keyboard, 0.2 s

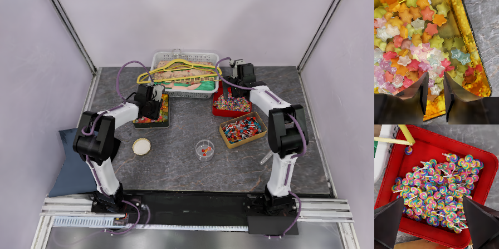R 184 883 681, -14 70 70, 98 0 19, 84. L -191 943 603, 21 81 55, 93 1 -38, 21. Camera 989, -4 87 50, 100 4 0

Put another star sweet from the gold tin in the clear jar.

-
